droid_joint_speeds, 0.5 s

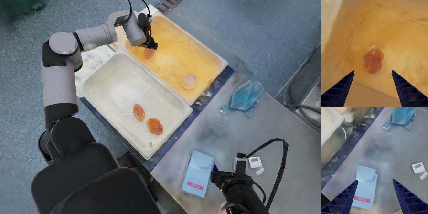R joints -59 -78 35 -124 -88 70 -80, 394 -150 244, 35 42 -84, 77 -64 0, 75. L joints -58 87 -60 -73 80 59 44, 466 553 147, 35 26 -90, 60 -80 0, 81. Camera 202 19 958, 16 24 -96, 83 -55 0

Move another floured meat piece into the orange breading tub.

[0.00, 0.00, 0.00, 0.00, 0.00, 0.00, 0.00, 0.28, 0.02, 0.33, 0.15, -1.38, -0.36, 0.64, -1.68, 0.21]
